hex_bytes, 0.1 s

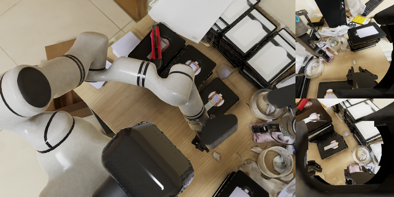R 356 950 222, -7 97 24, 95 0 30, 60. L 187 959 165, 36 89 -28, -79 13 -60, 28. Camera 1011, 0 95 31, 100 0 0

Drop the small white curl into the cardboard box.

8008008008008008000038057E781B7C67BF7E4764
